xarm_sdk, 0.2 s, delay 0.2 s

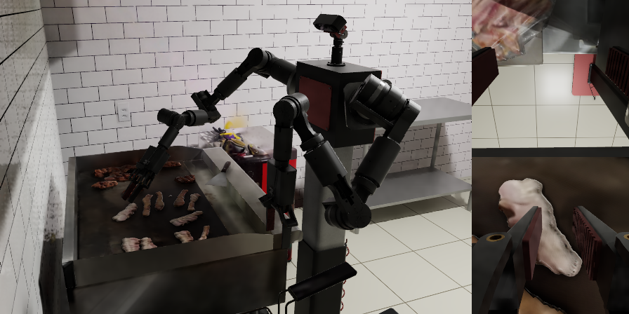R 705 -139 47, 66 35 -66, 48 -88 0, 28. L 376 464 135, 2 -1 -100, 1 -100 1, 86. Camera 845 1408 756, -32 -88 -34, -94 35 0
right.set_servo_cartesian([704.7, -139.5, 47.4, 179.7, -48.4, 28.7])
right.set_gripper_position(274)
left.set_servo_cartesian([376.1, 463.9, 135.4, 179.6, -1.0, 0.4])
left.set_gripper_position(850)

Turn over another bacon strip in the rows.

right.set_servo_cartesian([693.8, -147.3, 41.9, 180.0, -56.5, 50.1])
right.set_gripper_position(524)
left.set_servo_cartesian([374.5, 462.7, 133.6, 179.4, -1.1, 0.5])
